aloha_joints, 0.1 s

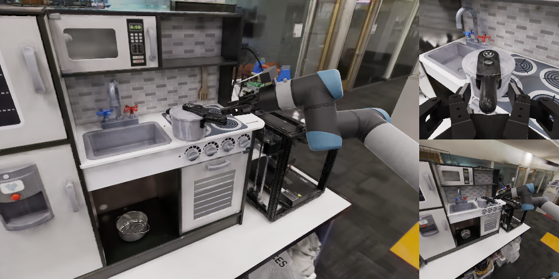R joints -203 -94 83 -136 -46 -25, 637 58 646, 82 40 -40, 43 -90 0, 51. Camera 143 555 920, 66 -57 -48, -63 -77 4
[-3.545, -1.636, 1.456, -2.371, -0.811, -0.435, 0.60]

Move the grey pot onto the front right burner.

[-3.483, -1.569, 1.480, -2.493, -0.867, -0.387, 0.61]
